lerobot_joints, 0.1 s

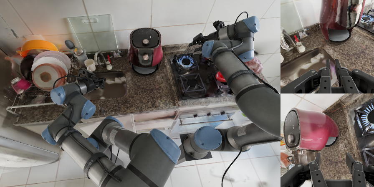R joints -97 -85 -111 -48 127 20, 519 -343 345, 42 55 -72, -17 -74 -65, 53. L joints -42 -46 -147 -68 35 78, 401 231 261, 67 -47 -57, -58 -82 -1, 13. Camera -148 41 968, 51 -3 -86, -10 -99 -2
{"right_j1.pos": -97.4, "right_j2.pos": -84.7, "right_j3.pos": -111.1, "right_j4.pos": -48.2, "right_j5.pos": 126.9, "right_j6.pos": 19.8, "right_grip.pos": 61, "left_j1.pos": -41.8, "left_j2.pos": -46.5, "left_j3.pos": -146.8, "left_j4.pos": -67.7, "left_j5.pos": 35.5, "left_j6.pos": 78.5, "left_grip.pos": 15}

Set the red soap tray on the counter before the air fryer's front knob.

{"right_j1.pos": -100.7, "right_j2.pos": -79.5, "right_j3.pos": -114.5, "right_j4.pos": -53.6, "right_j5.pos": 119.8, "right_j6.pos": 30.7, "right_grip.pos": 53, "left_j1.pos": -42.0, "left_j2.pos": -46.4, "left_j3.pos": -146.8, "left_j4.pos": -67.5, "left_j5.pos": 35.5, "left_j6.pos": 78.2, "left_grip.pos": 14}
